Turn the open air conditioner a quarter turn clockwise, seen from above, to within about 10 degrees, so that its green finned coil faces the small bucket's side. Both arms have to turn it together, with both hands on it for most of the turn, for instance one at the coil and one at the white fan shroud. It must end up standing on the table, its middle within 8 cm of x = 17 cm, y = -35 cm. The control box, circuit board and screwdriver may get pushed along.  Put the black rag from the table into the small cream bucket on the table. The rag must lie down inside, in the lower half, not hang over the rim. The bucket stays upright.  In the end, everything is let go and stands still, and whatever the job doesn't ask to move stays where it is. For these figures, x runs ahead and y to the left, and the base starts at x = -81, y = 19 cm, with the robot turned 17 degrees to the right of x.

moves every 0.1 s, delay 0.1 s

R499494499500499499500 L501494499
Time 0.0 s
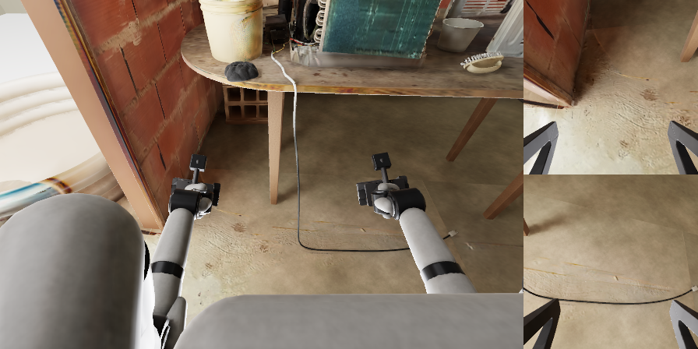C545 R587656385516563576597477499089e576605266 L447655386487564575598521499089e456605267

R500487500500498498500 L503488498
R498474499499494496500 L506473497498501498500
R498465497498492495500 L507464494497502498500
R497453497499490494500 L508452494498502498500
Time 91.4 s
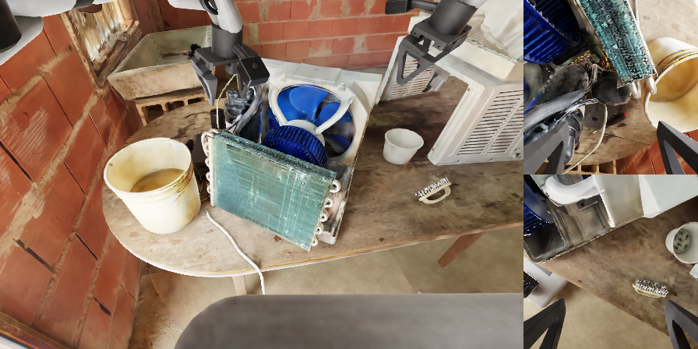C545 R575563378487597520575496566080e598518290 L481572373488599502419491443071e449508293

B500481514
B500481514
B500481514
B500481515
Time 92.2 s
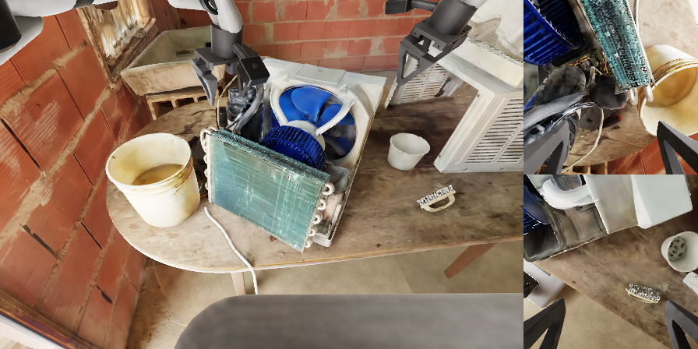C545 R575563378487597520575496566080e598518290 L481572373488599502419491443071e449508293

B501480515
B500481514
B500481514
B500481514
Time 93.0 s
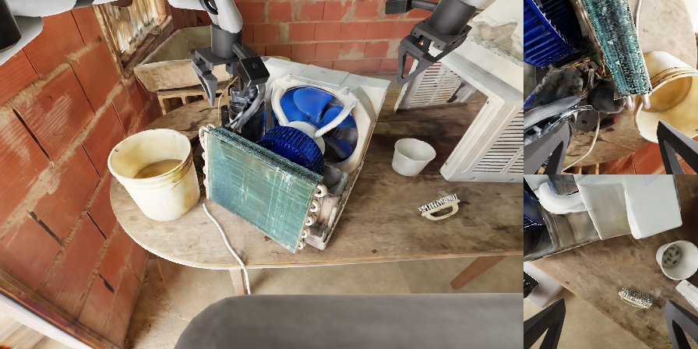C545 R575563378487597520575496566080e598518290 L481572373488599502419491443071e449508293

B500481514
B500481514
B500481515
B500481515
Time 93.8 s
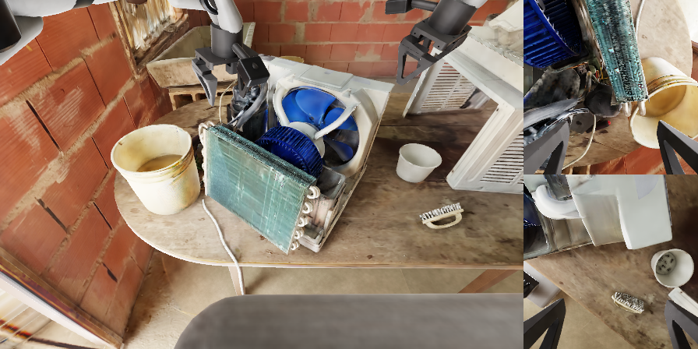C545 R575563378487597520575496566080e598518290 L481572373488599502419491443071e449508293

B500481514
B500480515
B500480515
B500480515
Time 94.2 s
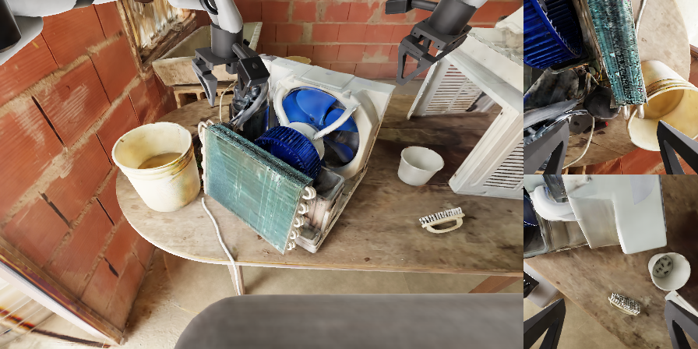C545 R575563378487597520575496566080e598518290 L481572373488599502419491443071e449508293

B500481515
B500481515
B500481514
B500481514
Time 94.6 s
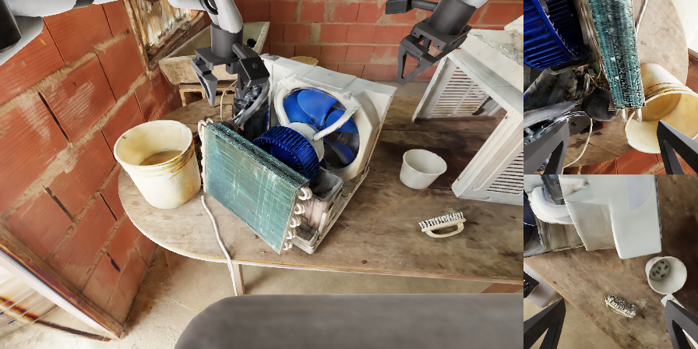C545 R575563378487597520575496566080e598518290 L481572373488599502419491443071e449508293

B500481514
B500481515
B500481515
B501481515
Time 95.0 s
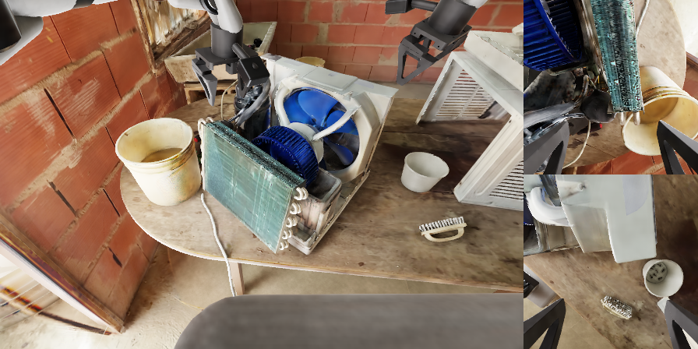C545 R575563378487597520575496566080e598518290 L481572373488599502419491443071e449508293

B501481515
B501481514
B501481514
B501481515
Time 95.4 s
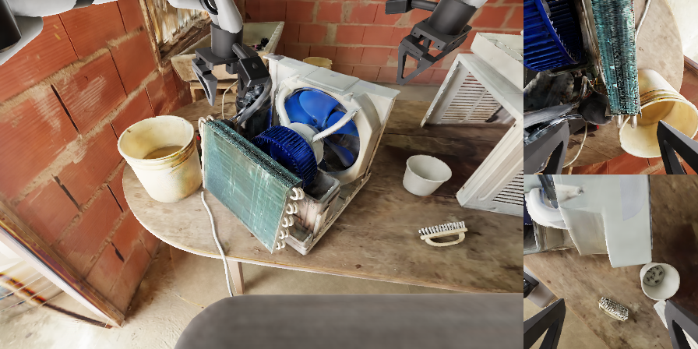C545 R575563378487597520575496566080e598518290 L481572373488599502419491443071e449508293

B501481515
B501481515
B501481515
B501481514
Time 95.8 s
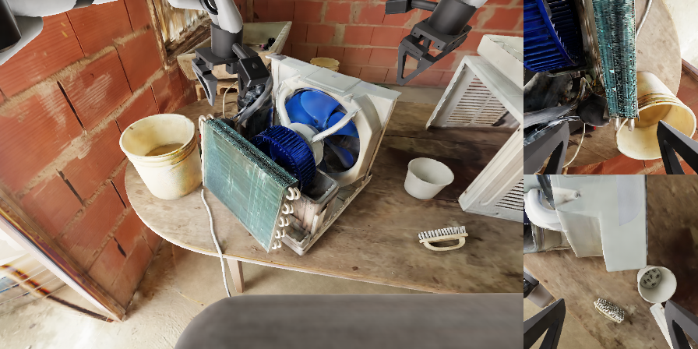C545 R575563378487597520575496566080e598518290 L481572373488599502419491443071e449508293

B502481514
B502481515
B502480515
B501480515
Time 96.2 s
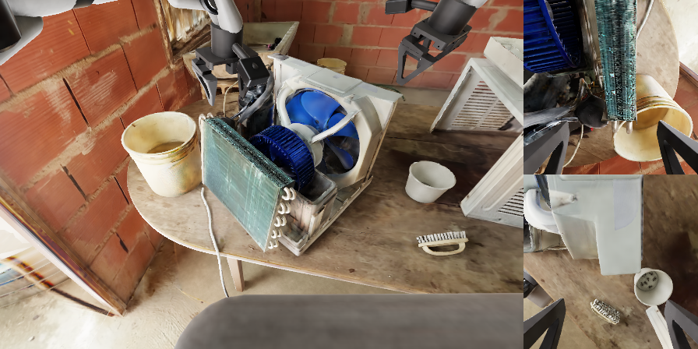C545 R575563378487597520575496566080e598518290 L481572373488599502419491443071e449508293

B501480515
B501481515
B501481514
B501481514
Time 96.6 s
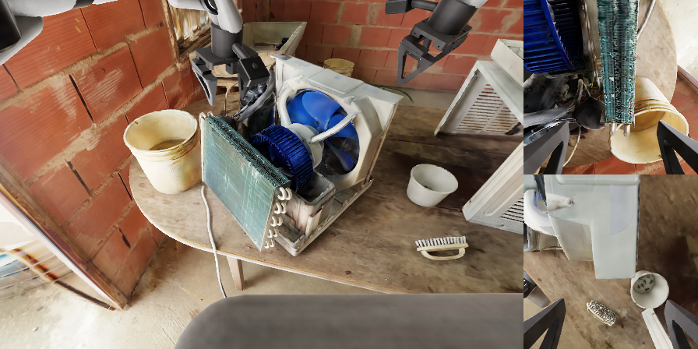C545 R575563378487597520575496566080e598518290 L481572373488599502419491443071e449508293

B501481514
B501486510
B501491506
hold
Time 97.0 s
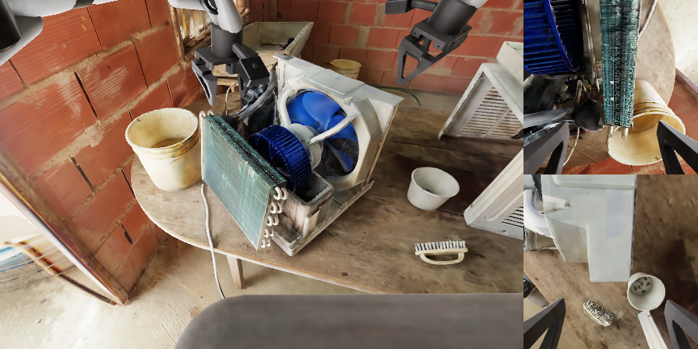C545 R575563378487597520575496566080e598518290 L481572373488599502419491443071e449508293

hold
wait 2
R499503500 L499503500
R499507501 L498506499
R497513502 L497514499
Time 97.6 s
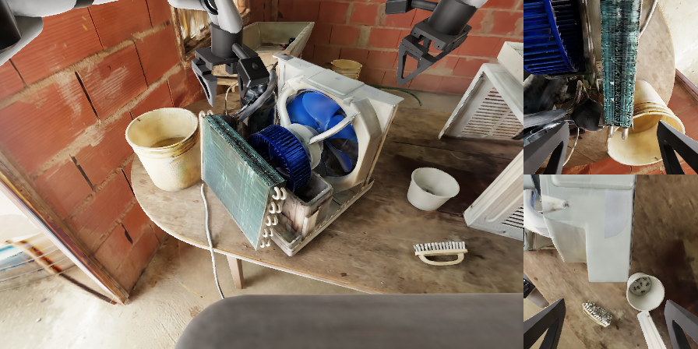C545 R575563378487597520575496566080e598519290 L480572373488599502419491443071e449508293

R496519502 L495521499501500500500
R494524503 L494529498
R493526503 L493530498501500499500
R493526503 L494529499
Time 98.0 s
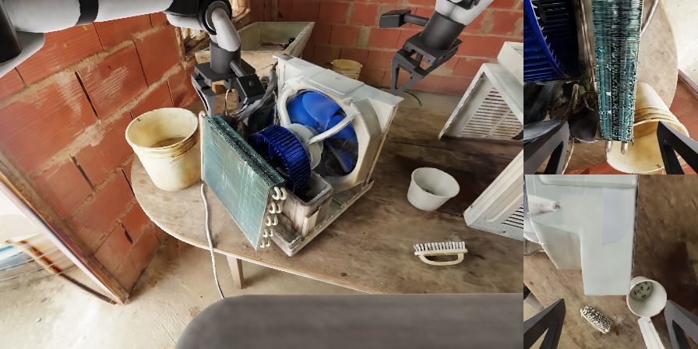C545 R575570379488597521575496566080e598523291 L478580373488599503418491443071e448510293

R494523503e498509504 L495527499
R496514503e497501502 L498517500
R498511503 L500514500
R498509505 L500514501
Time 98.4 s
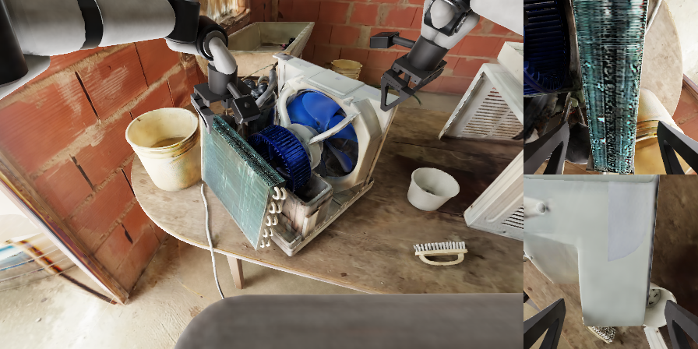C545 R573579380487597519576497565080e598528293 L476589372488599503418492443071e446514294

R496512504 L499515501
R497510503 L499512500
R499507503 L500509500
R499505504e498497501 L500508501
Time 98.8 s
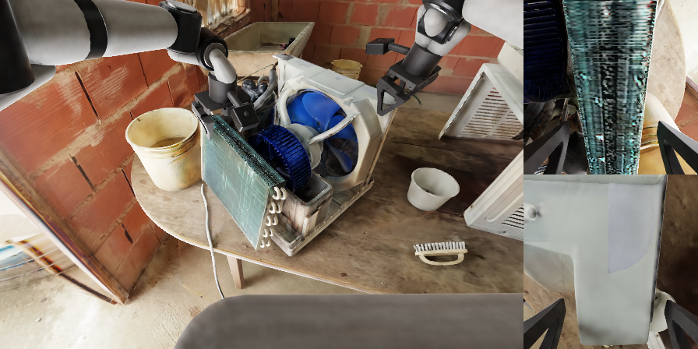C545 R572582380487597519575497566080e598529294 L476593372488599503418492444071e446515295

R498506503e497497501 L500509501
R499507502 L500510501
R498503503 L500507501
R498504503501500500491 L499506501501499500491
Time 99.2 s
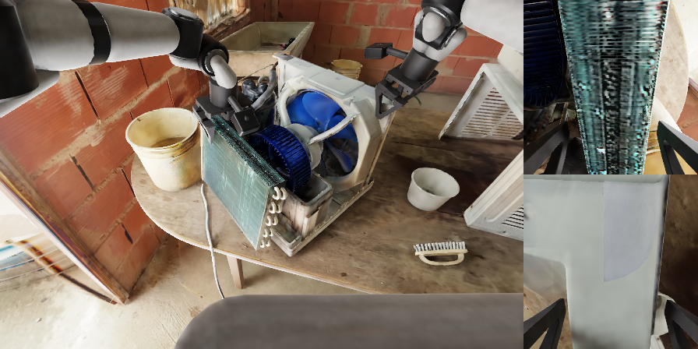C545 R572584381487597520575497566080e597529294 L476596372488599503418492444071e446516295

R499505503501500500491 L498506502501499500491
R498505501500500501488e498497501 L499505501500499499488
R498502501500500501494e498495500 L500503501500499499494
R500501502
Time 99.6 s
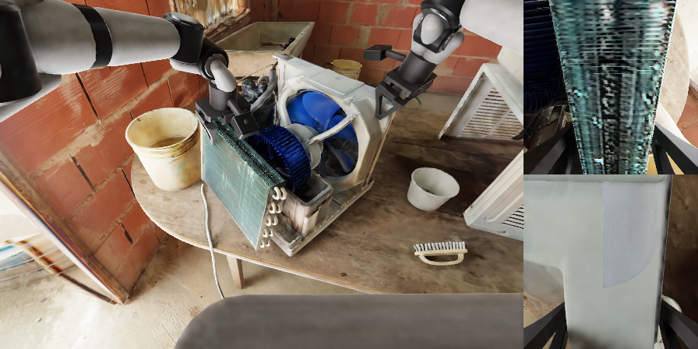C545 R572586381486597520576498565067e597530294 L476598372488599503418492443057e446517296

R500500503
R500500502
R500501502
R500501502501499499493 L501500501501500500493
R500500502501499499493 L500500500501500500493
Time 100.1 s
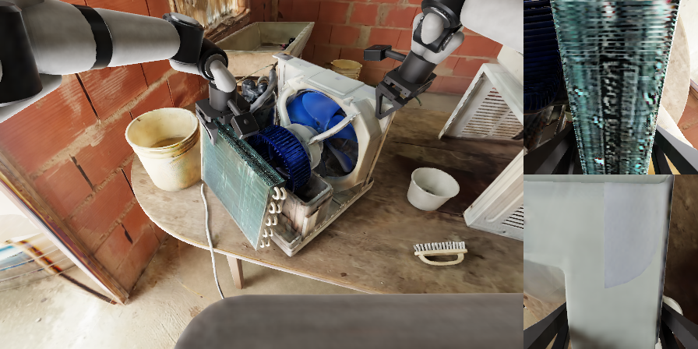C545 R571586381486597520576498565064e597529294 L476598373489599503418492443054e446517296

R500500503501499499495
R502499504
R502500504
R501500504
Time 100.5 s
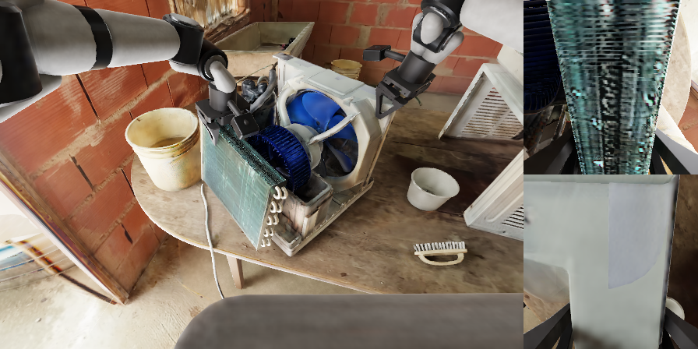C545 R571586381485597519576499565059e597529294 L476598373489599503418493443049e446517296

R502500503502499498460 L501500500500500500460
R502500503502499498460 L500500500500500500460
R500500503501499499460 L501499501500500500460
R500500503501500499460 L501499501500500499460
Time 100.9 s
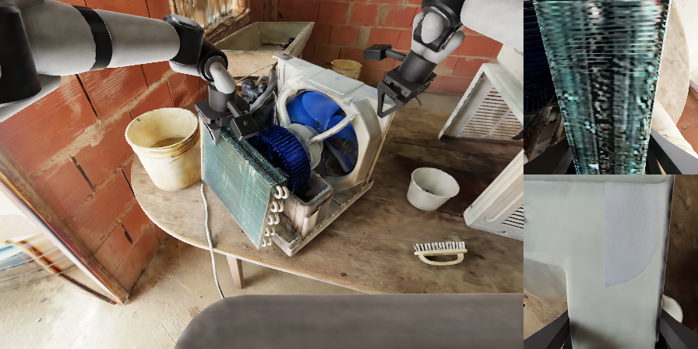C545 R571585381486597519576498565051e597529294 L475598372488599503418492443043e446517296

R500500503501499499460 L501499501500500499460
R500500503 L502499501
R500500503 L502499501
R500500503 L502499501
R500500503 L502499501
R500500503 L502499501
R500500503 L502499501
R500500503 L502499501
R500500503 L502499501
R504502501501500499490 L504491506502500499490
R508503499500502498490 L507483511504500498490
R511504498500502497490 L509477514505500497490
R513505497499503497490 L511473516506500496490
R512505497499503497490 L510472517506500496490
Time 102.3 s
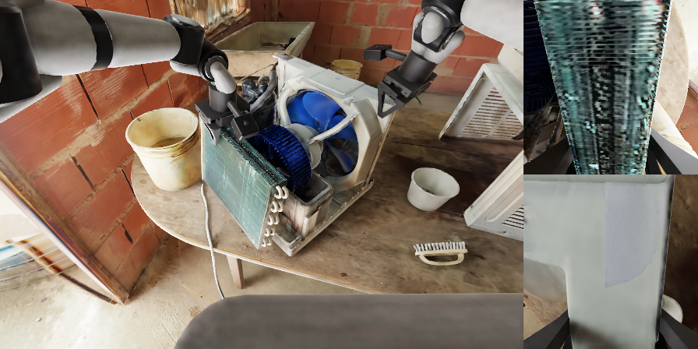C545 R572585381486597519576498565051e597528294 L475598373488599503418491443043e446517296

R513505497499503497490 L511468519507500496490
R514506496499503497490e500493497 L511465521508500496490
R515506496499503497490e500491497 L512462522508499496490
R514506496499503497490 L511462522509499496490
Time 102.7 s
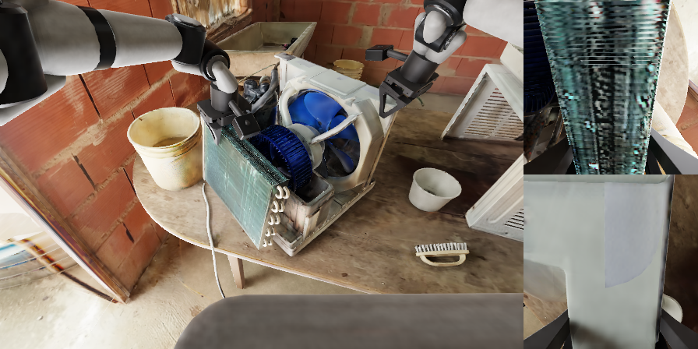C545 R573585381487597519577498564051e597527294 L476598373488599502418491444042e447517296

R514507496498503497490 L511460523509499495490
R515507495498503497490 L511457524510499495490
R516507495498503497490 L512456525510499495490
R517507495498503497490 L513454526511499495490
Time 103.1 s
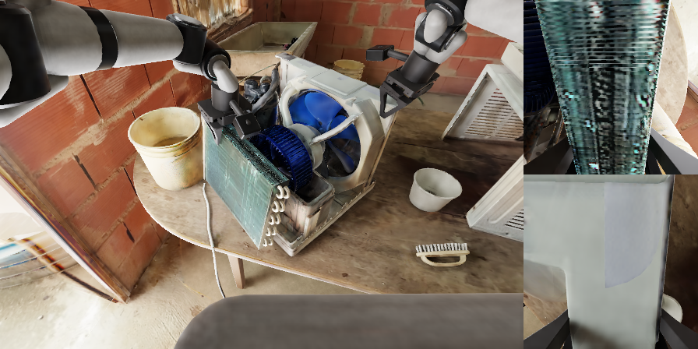C545 R573585380487597519577498564051e596526293 L476598373488599502418491444042e447518296

R517508494498504497490 L512452527511499494490
R517508494498504497490 L512453527511499494490
R517508495498504497490e501495497 L512453527511499495490
R516508495498503497490e501495497 L513453527512499495490
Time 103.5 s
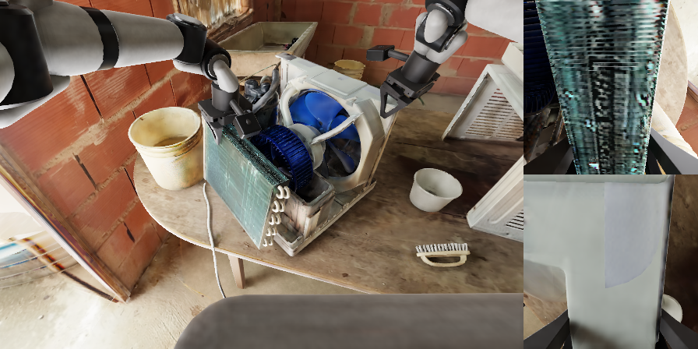C545 R573585380487597519577498564051e596526293 L477598373488599501418491444042e447518297

R516507495498503497490 L512453527512499495490
R516508495498503497490 L512453526512499494490
R516508495498503497490 L513453527512499494490
R516508495498503497490 L513453527512499494490
R516508495498503497490 L513453527512499494490
R516508495498503497490 L513453526512499494490 B501504494
R516508495498503497490 L513453526512499494490 B501509489
R516508495498503497490 L513453527512499494490 B502514486
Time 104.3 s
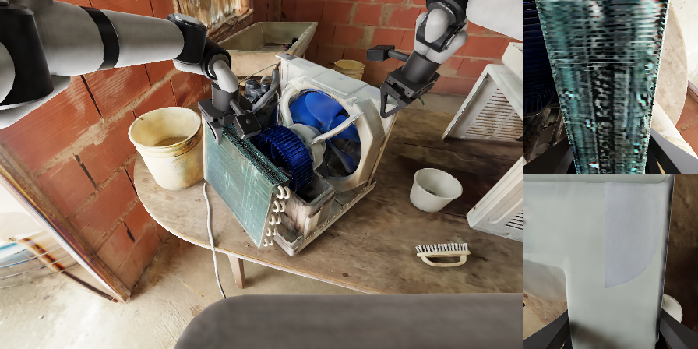C545 R573585380487597519577498564051e596524293 L477598373488599501418491444042e447518297

R517508494498504497490 L513453527512499494490 B502517484
R517508493497504497490 L514446533514498494490e505483496 B502519483
R517508492497504497490 L513453530513498494490 B502519483
R516508492497504497490 L514446535515498494490e505483497 B502519483
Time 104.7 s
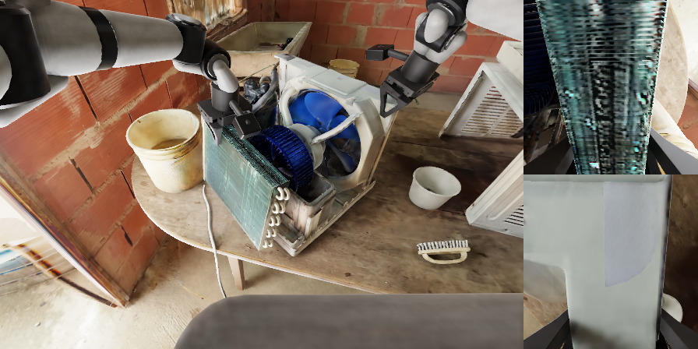C545 R573585381487597520576496564051e596524293 L476598372488599500417490444042e447518296

R516508491496505497490 L513453532513498494490 B501519483
R515508490496505498490 L512453530513498494490 B501519482
R515508490496504498490 L512453529513499494490 B501519482
R515508489496504498490 L513454529512499494490 B501519482
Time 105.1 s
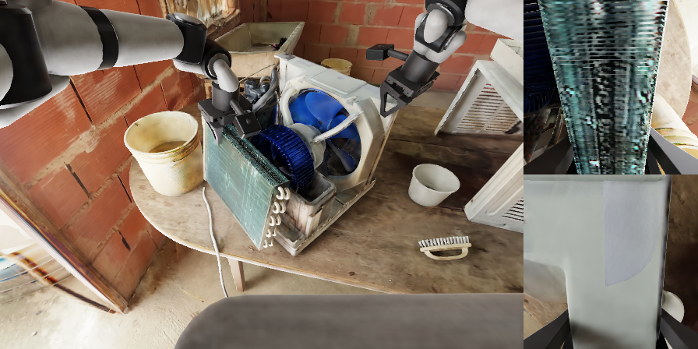C545 R574585382488597521577495564051e596525293 L477598372488599501418490444042e447518297

R515508489496504498490 L515448532514499493490e505483496 B501519482
R515508489496505498490 L512454530513499494490 B501519483
R515508488495505498490 L512454529513499494490 B501519482
R514508488495504499490 L513446535515498493490e504482496 B501519481
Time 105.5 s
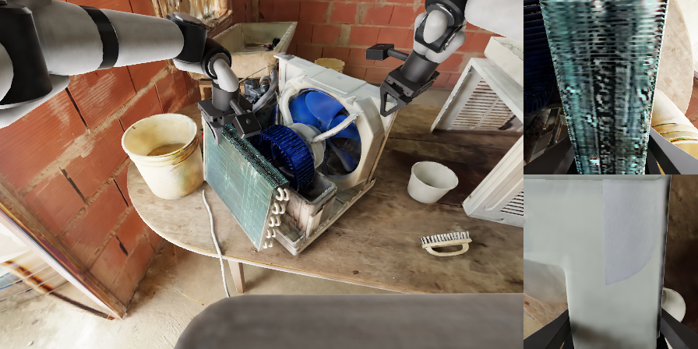C545 R574585382489597522576494564051e595525293 L477598372487599500418489445042e447518297

R513508488495504499490 L512454531513498494490 B501521479
R513508488495504499490 L513447535515498493490e504483496 B502522478
R516509484494506499490e504500496 L512454531514498493490 B502522479
R515508484494505499490 L513454530513499494490 B502520481
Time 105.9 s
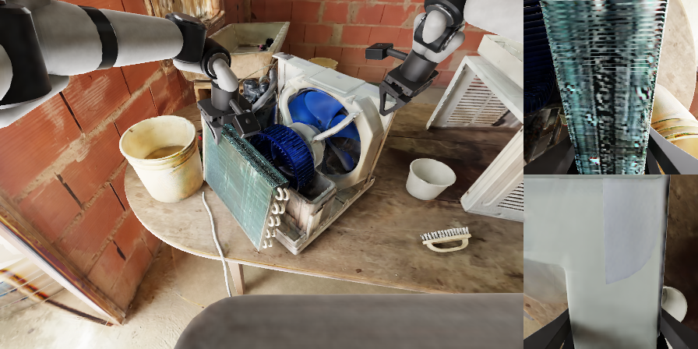C545 R574585383489597523576493565052e595525294 L476598372487599500418489444041e447518296

R515508485494505499490 L515446536516498492490e505482496 B502520480
R513508485494505499490 L512454532514498493490 B501518480
R511508486494504499490 L512455530513498494490 B502521478
R512508486494504499490 L513447536515498493490e505483496 B502521478
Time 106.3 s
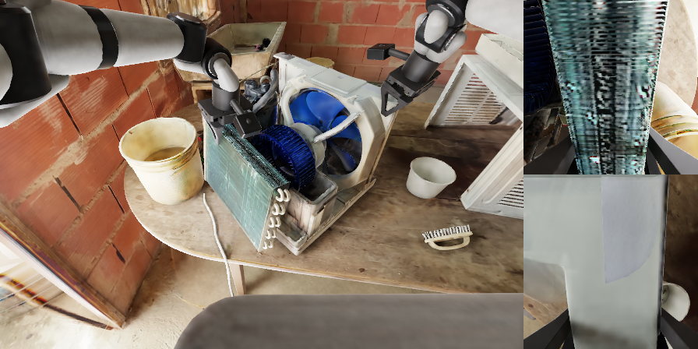C545 R574585383490597523576493564052e596525293 L476598371487599499417489445041e447518296

R512508486494504499490 L515445540517498492490e506483497 B502520479
R513508486495505499490 L514454534514498492490 B501519481
R516509484494505499490e505501496 L516446538516498492490e505483497 B501519481
R515508485494505499490 L516455533514499493490 B502520483
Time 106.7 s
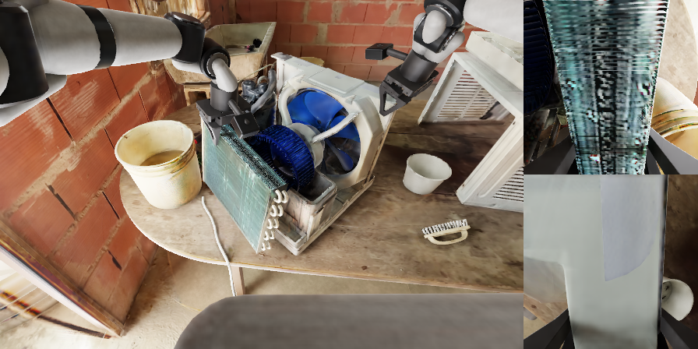C545 R574585383490597523576493565052e595525294 L475598371486599499418488444041e447517296

R515508485494505500490 L518446539517498492490e506483497 B502520482
R514508486494505499490 L515455533514498492490 B502520482
R514508486494505499490 L519445544518497491490e507484498 B501520480
R511508486494504500490 L514455536515498493490 B501522477
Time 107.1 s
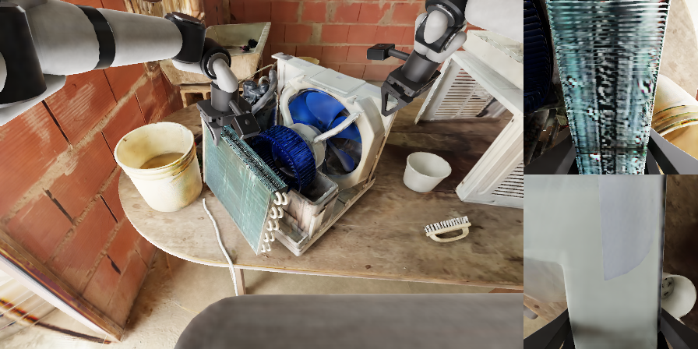C545 R575585383490597522577493564052e596525293 L476598371487599499418489445041e446517296

R510508488495504500490 L514450534515499494490e505484497 B501519480
R510508487495504500490 L513456531513499494490 B501518482
R512508486495504500490 L516446540517498492490e507483497 B501517482
R512508486494504500490 L518445543518498491490e508483498 B501518481
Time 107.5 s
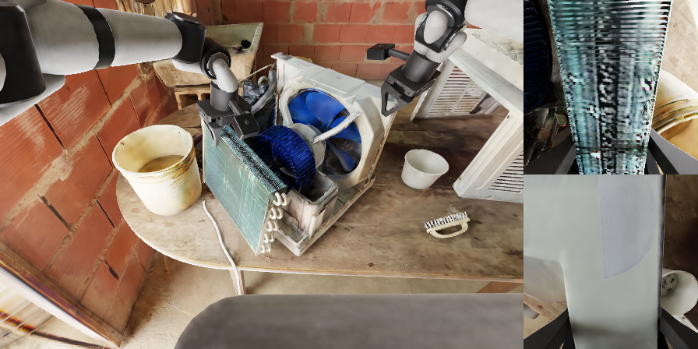C545 R575585383490597522576493564052e595525293 L476598370486599498418487445041e446517296

R511508486494504500490 L515455535515498492490 B502520479
R510508487495504500490 L517446543517498491490e508485499 B501517481
R511508486495505499490 L515455536514499492490 B501519481
R512508487495504499490 L515456529513500494490 B502519481
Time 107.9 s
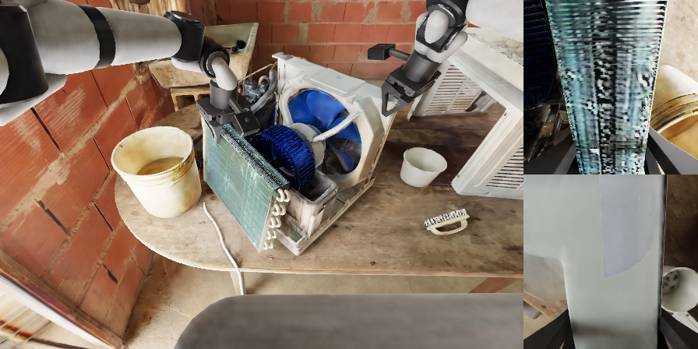C545 R575585383490597522577493564052e596525293 L476597372487599500418489443041e447517296

R512508487494504499490 L516448536515499493490e507484498 B502519480
R511508487494504500490 L515456531513499494490 B502518480
R509508487495504500490 L514456529513499494490 B502521477
R509508487495504500490 L515449532514499493490e505484497 B502518482
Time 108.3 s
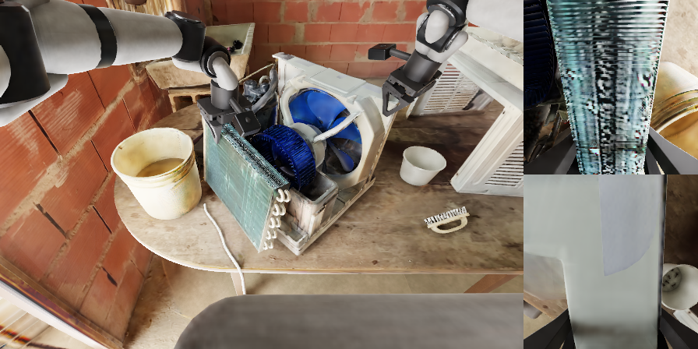C545 R575585383490597522577493564052e596525293 L476597372487599500418489444041e447517296

R512509484494505499490e504500497 L517447537516499492490e506483497 B501516483
R512508484494505499490 L517456532514500493490 B502516485
R515511481493506499490e505500496 L520446540517499492490e507485498 B502517481
R512509484494504500490 L517456533514499492490 B502522478
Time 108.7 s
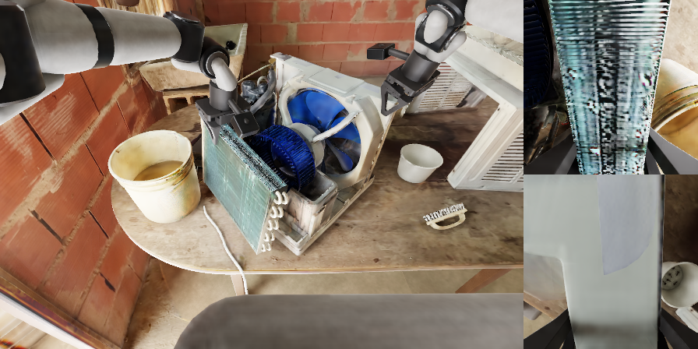C545 R575585383490597522577493563052e595525293 L476597372487599500418489444041e446517297

R510508487495503500490 L515456529513499493490 B502522478
R511508487495504499490 L516456528512500493490 B502519483
R512508487494504499490 L517456527512500494490 B502518484
R511508487494504499490 L518451529513500493490e506484497 B502516484
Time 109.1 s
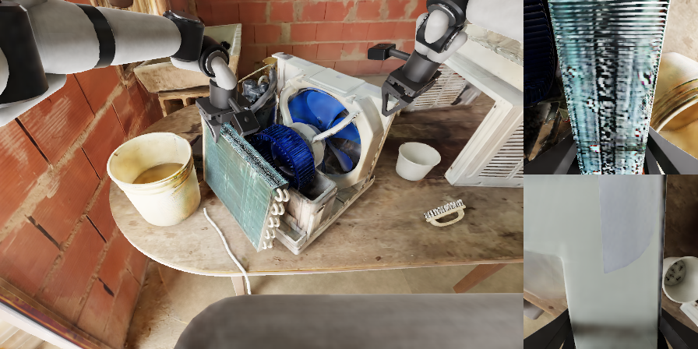C545 R575585383490597522577493564052e596525293 L476597373487599501418490443041e447517296

R509508487495503500490 L515457527512500494490 B502517483
R509508487495503500490 L515457527512500494490 B502519482
R511508487495504500490 L516457526512500494490 B502519482
R513509483494505500490e506501496 L518450532514499493490e506485498 B502519480
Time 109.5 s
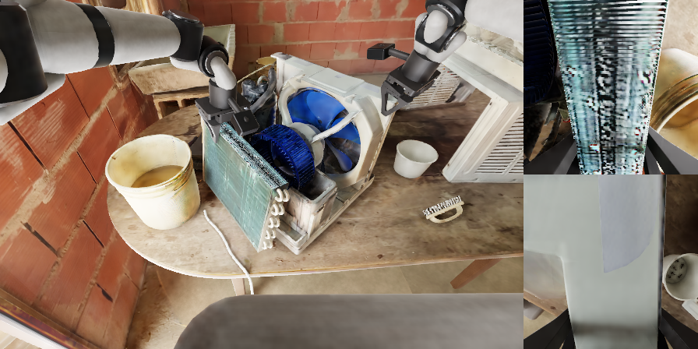C545 R575585383490597523577493564052e595524293 L475597373487599501418490443041e446517296

R511508484494504499490 L516457528512500494490 B503522479
R510508486494504500490 L515457527512499494490 B502519482
R510508486494504500490 L517452530513500493490e505485497 B502518483
R510509485494504500490e504501497 L518448536515499493490e506484498 B501517483
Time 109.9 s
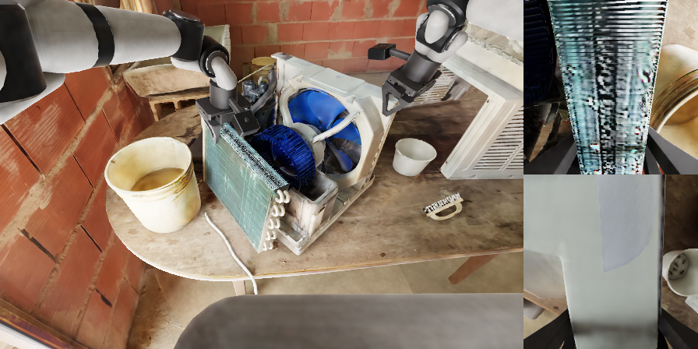C545 R575585383490597523577493564052e596524293 L475597372487599500418489444041e447517296

R509508485494504500490 L516457530513499493490 B502517483
R509508485494504500490 L519448538516498492490e506485499 B502519481
R510508485494504500490 L517457532513499493490 B502521481
R510508486494504500490 L519451534514499492490e506486499 B502522480
